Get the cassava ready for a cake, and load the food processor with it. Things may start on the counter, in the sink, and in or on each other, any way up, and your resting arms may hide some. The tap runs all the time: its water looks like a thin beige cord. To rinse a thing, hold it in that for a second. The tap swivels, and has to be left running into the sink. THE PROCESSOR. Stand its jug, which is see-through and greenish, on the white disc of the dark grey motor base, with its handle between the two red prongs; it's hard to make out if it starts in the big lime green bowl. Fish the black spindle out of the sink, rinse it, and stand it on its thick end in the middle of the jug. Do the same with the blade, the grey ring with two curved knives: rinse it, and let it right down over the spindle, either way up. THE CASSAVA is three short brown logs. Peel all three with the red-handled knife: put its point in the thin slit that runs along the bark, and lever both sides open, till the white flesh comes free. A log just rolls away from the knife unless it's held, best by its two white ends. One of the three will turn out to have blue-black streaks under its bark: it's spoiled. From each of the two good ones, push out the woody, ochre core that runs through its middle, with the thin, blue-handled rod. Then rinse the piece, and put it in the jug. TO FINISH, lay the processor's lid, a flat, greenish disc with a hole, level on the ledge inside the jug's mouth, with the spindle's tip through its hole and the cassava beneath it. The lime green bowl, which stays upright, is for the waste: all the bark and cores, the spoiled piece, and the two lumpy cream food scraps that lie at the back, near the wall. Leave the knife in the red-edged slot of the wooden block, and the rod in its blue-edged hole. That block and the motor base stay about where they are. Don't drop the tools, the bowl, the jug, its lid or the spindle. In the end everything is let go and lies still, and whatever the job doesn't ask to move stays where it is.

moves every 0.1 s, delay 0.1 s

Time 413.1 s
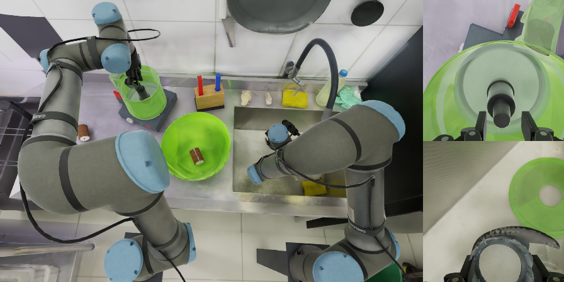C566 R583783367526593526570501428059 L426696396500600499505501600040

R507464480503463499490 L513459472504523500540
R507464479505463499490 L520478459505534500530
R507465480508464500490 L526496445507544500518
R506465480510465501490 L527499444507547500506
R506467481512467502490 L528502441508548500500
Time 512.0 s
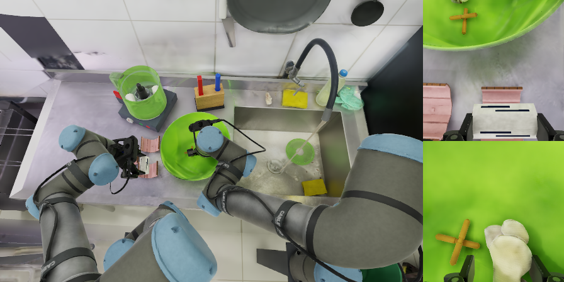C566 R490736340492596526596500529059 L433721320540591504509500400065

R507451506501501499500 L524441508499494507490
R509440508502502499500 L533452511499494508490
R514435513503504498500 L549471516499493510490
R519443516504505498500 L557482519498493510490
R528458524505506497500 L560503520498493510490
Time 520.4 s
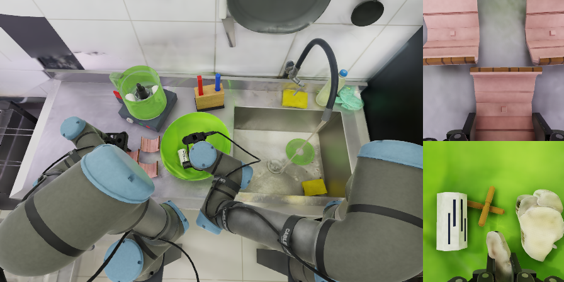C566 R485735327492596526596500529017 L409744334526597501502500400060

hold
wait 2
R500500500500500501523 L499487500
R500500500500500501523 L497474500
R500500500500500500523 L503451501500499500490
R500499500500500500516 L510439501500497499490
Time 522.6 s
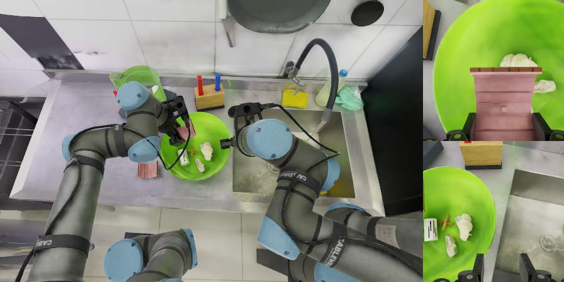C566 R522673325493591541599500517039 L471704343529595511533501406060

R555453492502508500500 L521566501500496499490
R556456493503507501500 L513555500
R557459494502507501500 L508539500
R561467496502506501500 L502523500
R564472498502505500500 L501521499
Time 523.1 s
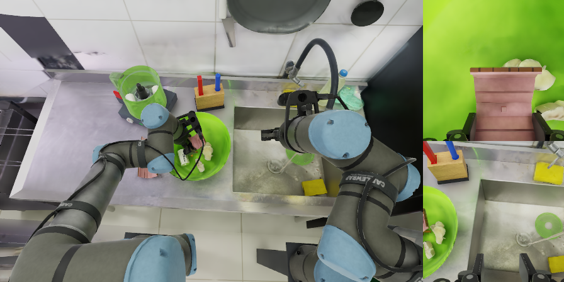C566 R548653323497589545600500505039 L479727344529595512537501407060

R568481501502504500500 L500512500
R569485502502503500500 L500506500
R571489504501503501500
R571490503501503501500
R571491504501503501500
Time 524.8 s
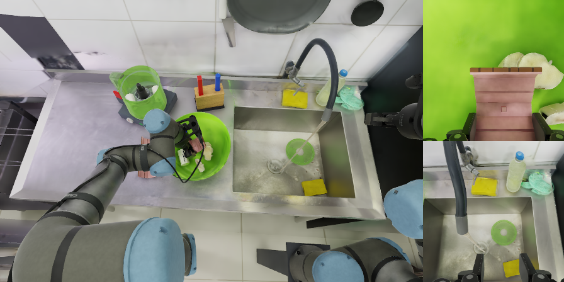C566 R606641327501587549600502495039 L478734343529595512537500407060

L500500499500500500512
L500500499500500500509
L498487498
L495474498500500500500
L491451498500502500500
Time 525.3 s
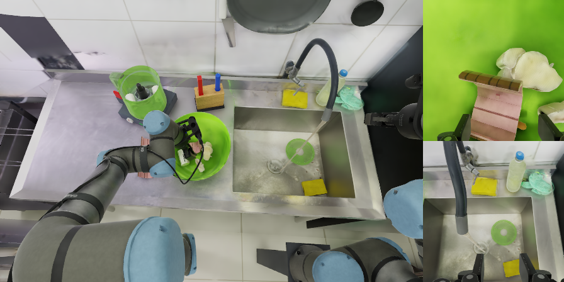C566 R606641327501587549600502495039 L478732342529595512538500408072

L488439498
L481437495500503500500
L475445491500504501500
L464461486500506501510
L457470482501506501510
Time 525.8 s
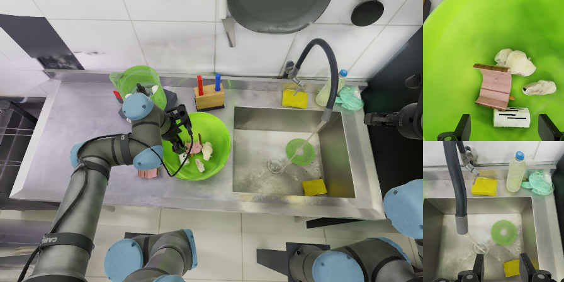C566 R606641327501587549600502495039 L471710340529595510535499406072

L445486477501507501510
L440494475500508501500
L435502472500509502500
L435502472500509502500
L442511474500509502500
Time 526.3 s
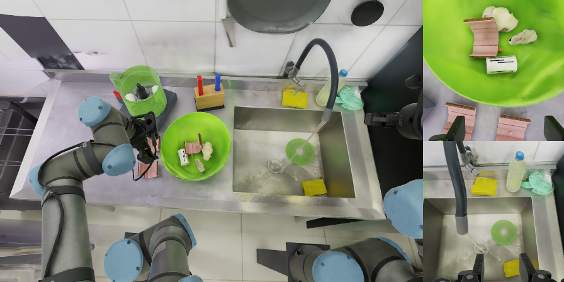C566 R606641327501587549600502495039 L445703328528596507523500403082

L450520478499508501500
L467540485499508501500
L478553491500507501500
L490553496500506501500
L494543497500505500500
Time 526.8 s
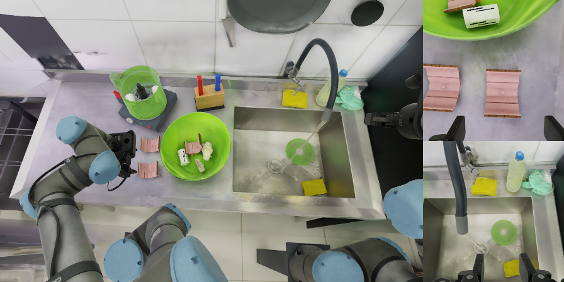C566 R606641327501587549600502495039 L427718320526596503511500401082

L498523499
L500511499
hold
hold
L503511499
L505521500
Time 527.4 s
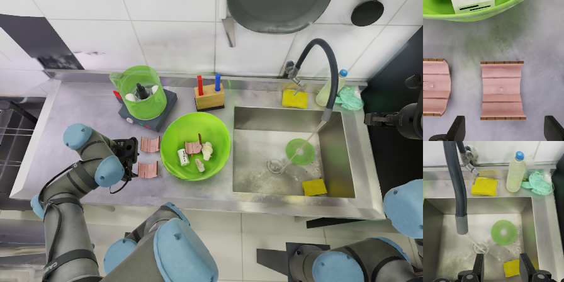C566 R606641327501587549600502495039 L426726320526596502507500400082

L509535500
L512541501
L512539500
L509531500
L505516500
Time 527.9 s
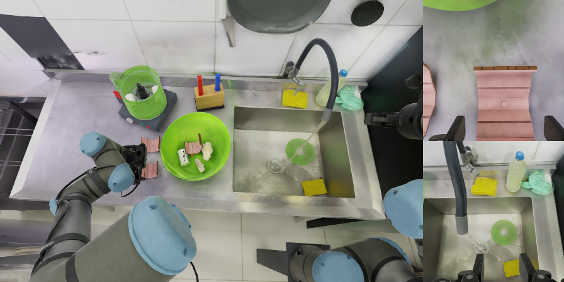C566 R606641327501587549600502495039 L430741320526596502507500400082

L503507500
L501500500500499500460
L500500500500499500460
L500500500500500500460
L500500500500500500460
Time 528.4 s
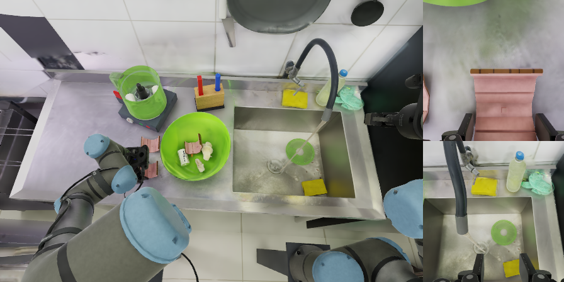C566 R606641327501587549600502495039 L431744320526596502508500400063

L500500500500500500460
L500500500500500500460
L499486500500500500460
L498472500
L498447501500498501490
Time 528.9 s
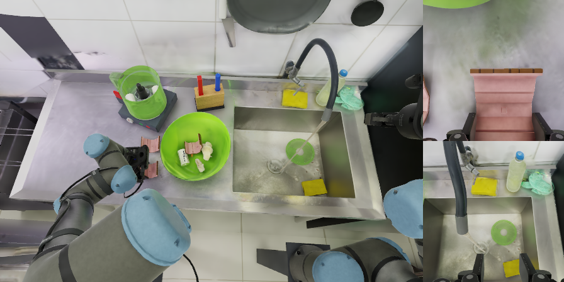C566 R606641327501587549600502495039 L431742320527596502508500400060

L500434501500497502490
L504424502500495503490
L508425502500495503490
L518436503500494502490
L527445504500494503490
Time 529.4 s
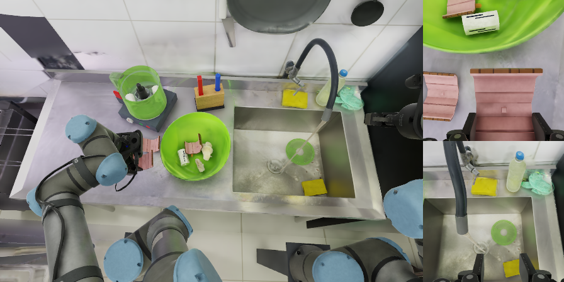C566 R606641327501587549600502495039 L433712320524597503514500401060

L543462505499493503490
L554472506499492503490
L566486506499492503490
L571491507500492503490
L570502507500492503490
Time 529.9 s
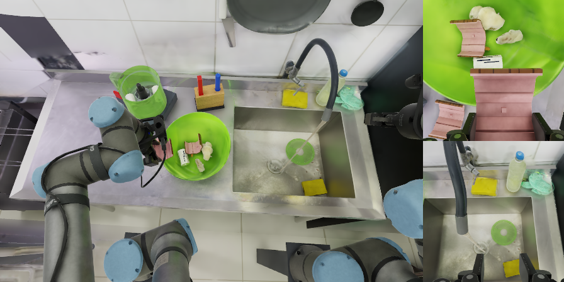C566 R606641327501587549600502495039 L455698323519598504525499403060

L566509508500492503490
L553527507499494503490
L543540507499495502490
L529559505499496502490
L523568505500496502490
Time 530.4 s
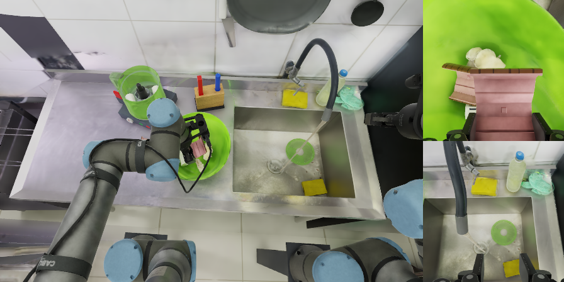C566 R606641327501587549600502495039 L480707328515599506535500406060

L513560503500497501490
L509545502
L503528500
L502523499
L500512499
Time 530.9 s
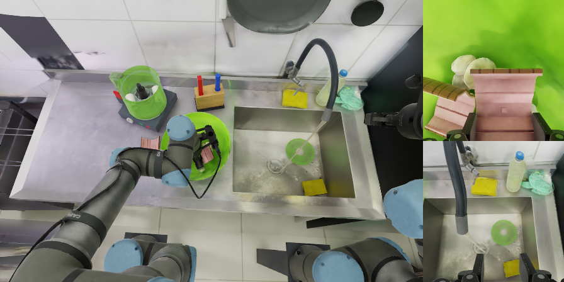C566 R606641327501587549600502495039 L486729329514599506538501407060

L500506500
hold
hold
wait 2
L500500500500500501514
L500500500500500501512
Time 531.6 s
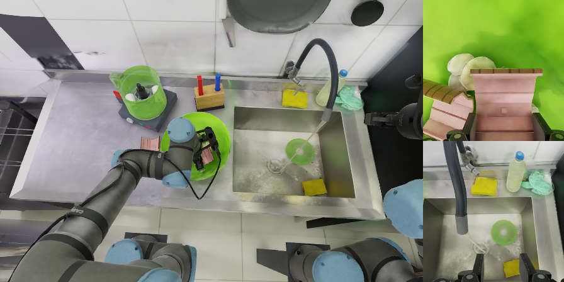C566 R606641327501587549600502495039 L486731329514599506538500407060

L500500500500500501512
L500500500499500500509
L497487500
L494473501500501499500
L489451503
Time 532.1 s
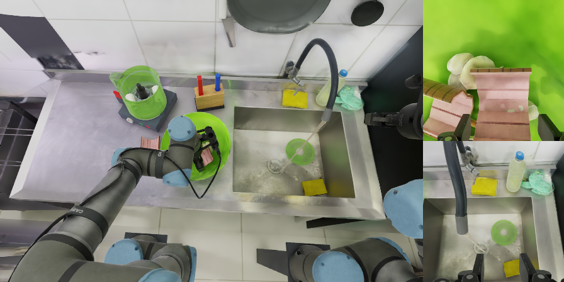C566 R606641327501587549600502495039 L485729329513599505538500407071

L486439504501502499500
L476439508501503499510
L468450510501505499510
L454469516500506498510
L446481520500507498500
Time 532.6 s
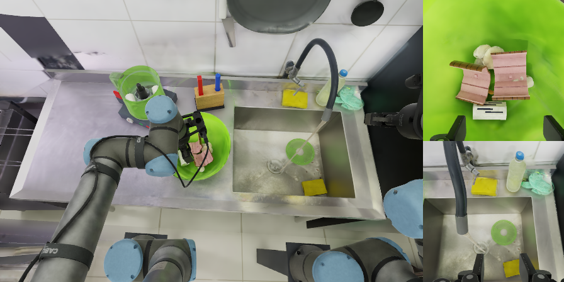C566 R606641327501587549600502495039 L477708331515599505534500406080

L437494524500508497500
L434499525501508497500
L432502526501508497500
L432502526501508497500
L438509523501509497500
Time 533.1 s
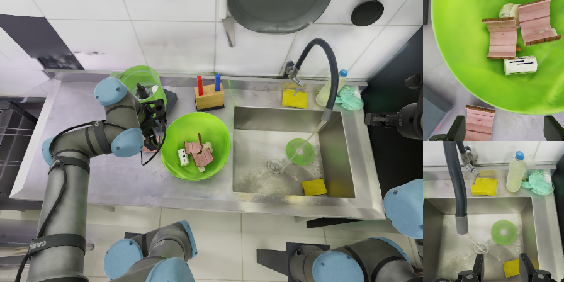C566 R606641327501587549600502495039 L446703342520598504521500402081

L445518520500509497500
L463539513500508497500
L475553509500508497500
L490554502501506498500
L494544501501505498500
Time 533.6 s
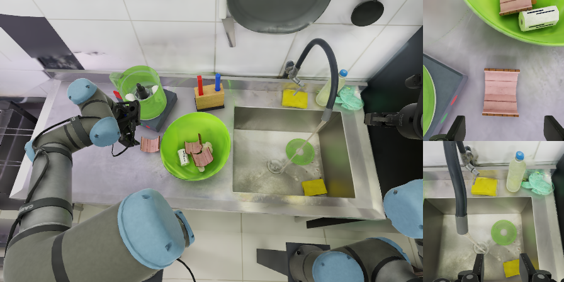C566 R606641327501587549600502495039 L426718348525597502508500400081

L499524499
L499511499
hold
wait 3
L503510500
L506520500
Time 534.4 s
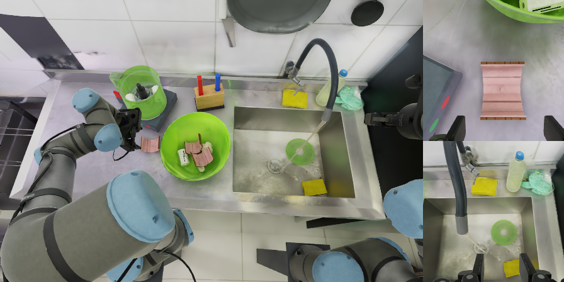C566 R606641327501587549600502495039 L425726348527596502505501400081

L510535500
L511542500
L511539500
L509532500
L505516500
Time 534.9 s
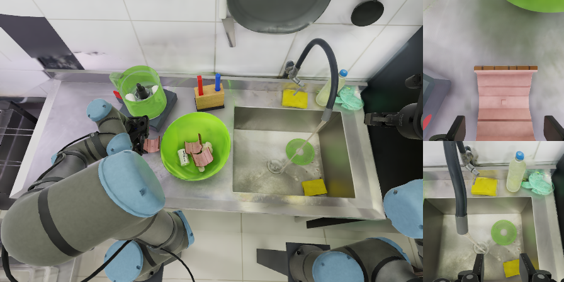C566 R606641327501587549600502495039 L429741348526596502505501400081

L502508500
L501500500499500500460
L500500500500500500460
L500500500500500500460
L500500500500500500460
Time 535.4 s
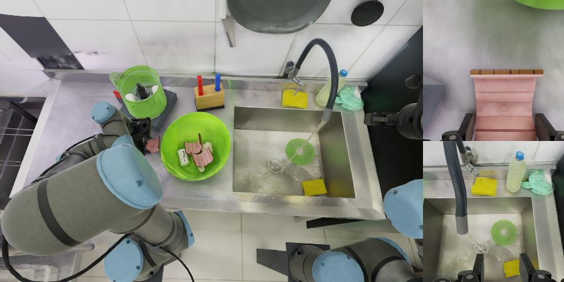C566 R606641327501587549600502495039 L430744348527596502505500400063

L500500500500500500460
L500500500500500500460
L500500501500500501460
hold
hold
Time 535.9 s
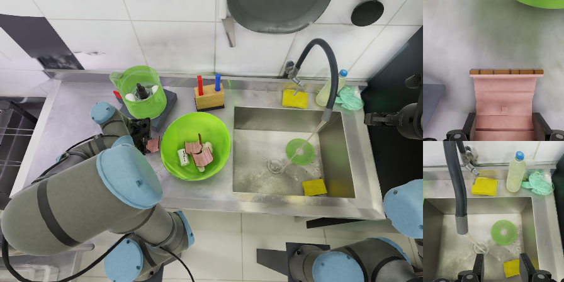C566 R606641327501587549600502495039 L430744348526597502505500400060

hold
hold
L499486500
L498473500
L498448500500499500490
L500435500500497501490
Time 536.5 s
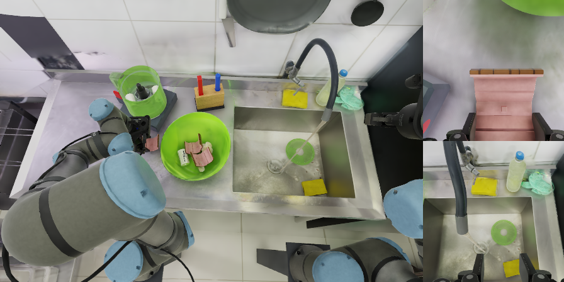C566 R606641327501587549600502495039 L430738348526597501505500400060

L504425500500495501490
L508427499500494502490
L517436495500494502490
L524444492500493502490
L538460486500493502490
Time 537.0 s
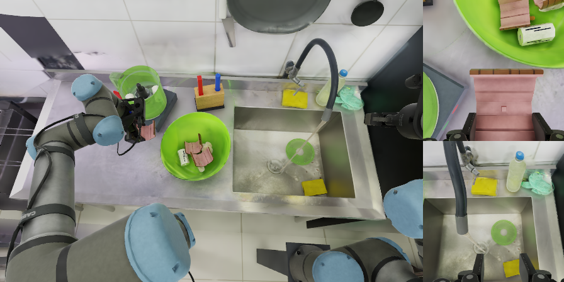C566 R606641327501587549600502495039 L434708347524597503513500401060

L547470483500493502490
L560484477500493503490
L565491474499492502490
L569497473500492502490
L568498474500492502490
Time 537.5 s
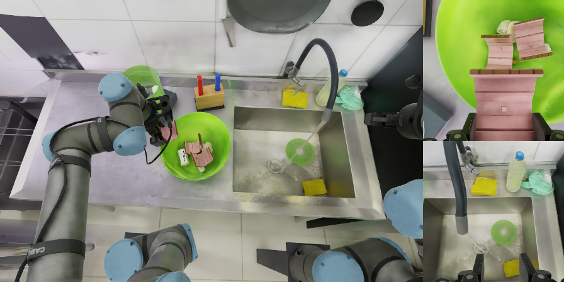C566 R606641327501587549600502495039 L458697339521598505525500403060

L559512478500493502490
L551525481499493502490
L537548487500494502490
L530560490500495502490
L517555494500497501490
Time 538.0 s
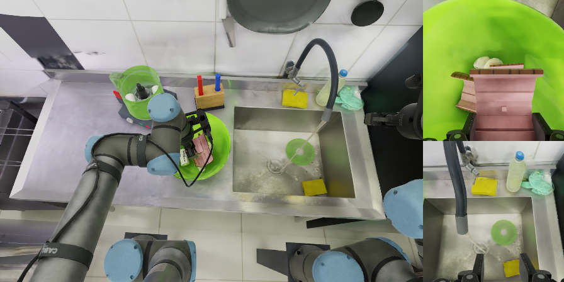C566 R606641327501587549600502495039 L481705332518598507535500406060

L511541496
L503526498
L502522499
L500511499
L500505500
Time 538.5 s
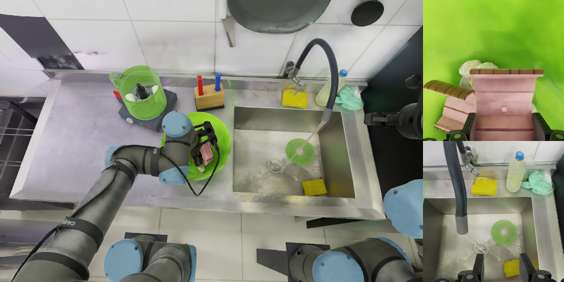C566 R606641327501587549600502495039 L486724331517598507537500407060

hold
hold
L500500499500499500514
L500500499500499500512
L500500499500499500512
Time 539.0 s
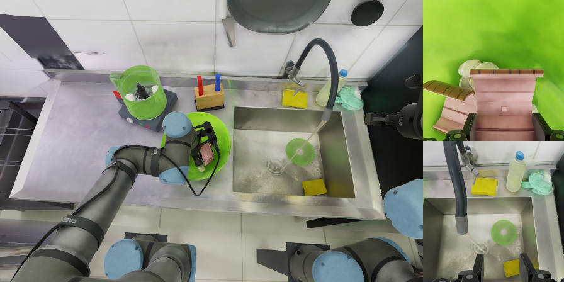C566 R606641327501587549600502495039 L486724331517598507537500407060

L500500500500500500509
L503486500499496501500
L506472500499492501500
L514451501499483500500
L519442502498478500500
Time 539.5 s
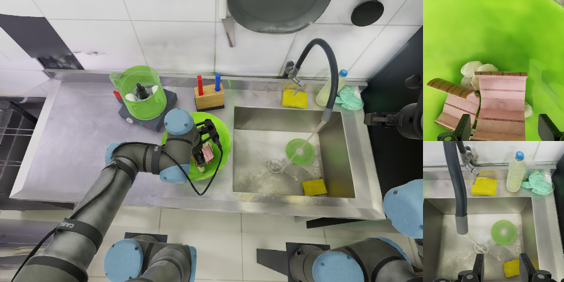C566 R606641327501587549600502495039 L487718330515599507544499410072

L531451509497471500506
L539468515497467500506
L548489521497463500506
L552495524496461500500
L554501526496461500500
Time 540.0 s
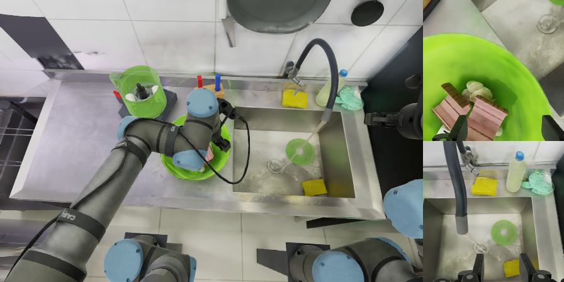C566 R606641327501587549600502495039 L501702335512599510577497436078

L554501526496460500500
L553505525496461501500
L552508524496462501500
L549519520496464501500
L547526518497465500500
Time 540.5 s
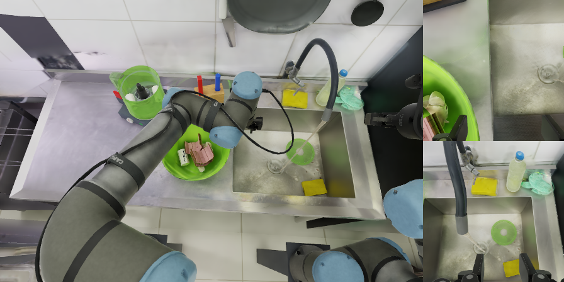C566 R606641327501587549600502495039 L527704349505599509600495498078

L544539514497467500500
L543545512497468500500
L539556508497470500500
L537562507497472500500
L536568505497473500500
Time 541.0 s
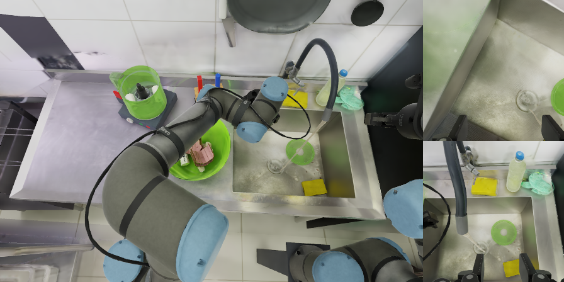C566 R606641327501587549600502495039 L545720355502600506590496544078

L536569505497473500500
L537569504497473500500
L538568504497474500500
L543564502498478500500
L546559501498481500500
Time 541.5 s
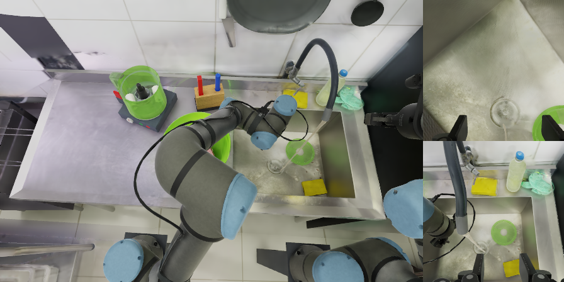C566 R606641327501587549600502495039 L563754358500600502561499579078

L553553498499487500500
L557549497499489500500
L563545495499494500500
L565543494499495501500
L567541494499497500500
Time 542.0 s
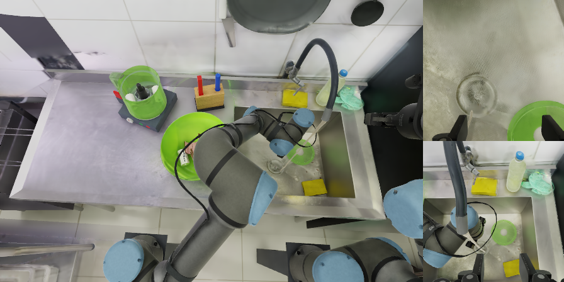C566 R606641327501587549600502495039 L588776358500600500546500589078

L566541493499497500500
L553534494
L542526495500498501500
L520514497
L509508499
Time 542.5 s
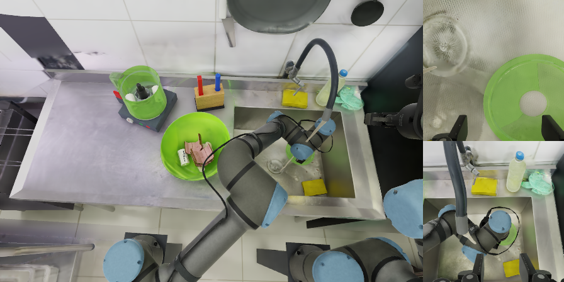C566 R606641327501587549600502495039 L613791356500600500543500590078

L499502499
hold
hold
L499512500
L499522500
L500536500
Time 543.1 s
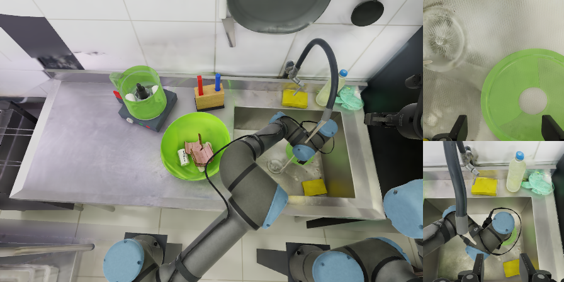C566 R606641327501587549600502495039 L614794356499600500542500591078

L500541500
L500535499
L500523499
L500509500
L501504500
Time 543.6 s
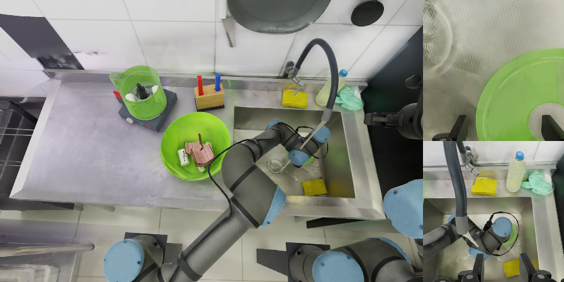C566 R606641327501587549600502495039 L614807356499600500542500591078

L501500500500500499460
L500500500500500499460
L500501499499500500460
L499500501500500500460
L500500500500500500460
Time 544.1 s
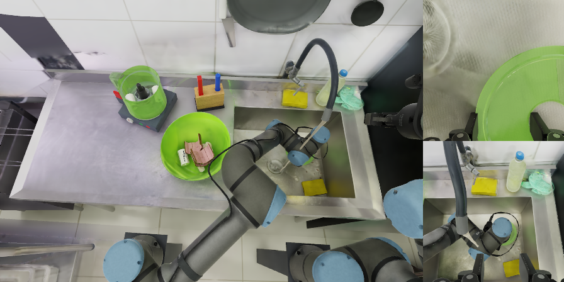C566 R606641327501587549600502495039 L614807356500600500542500591057

L500500500500500500460
L499500499500500500460
hold
hold
hold
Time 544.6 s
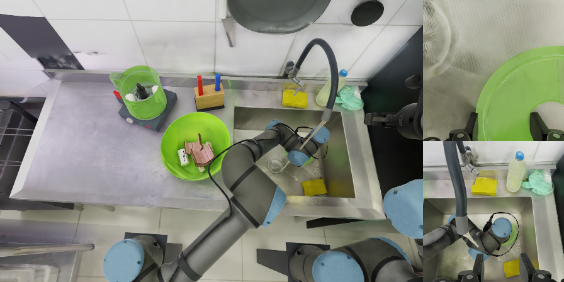C566 R606641327501587549600502495039 L614807356500600500542500591056

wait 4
L500490500
L499480500
L479464502
L459455505
L442449507
L443448508
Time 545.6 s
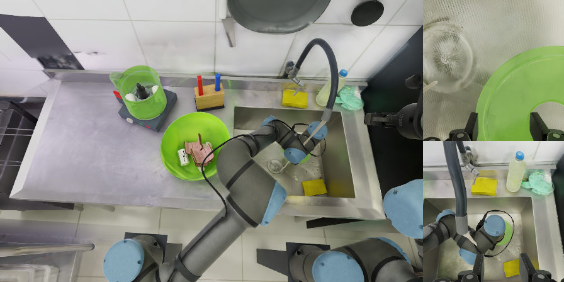C566 R606641327501587549600502495039 L604795356499600500542501591056

L442450506
L442450507
L445447507
L447446506
L452442505500498500490
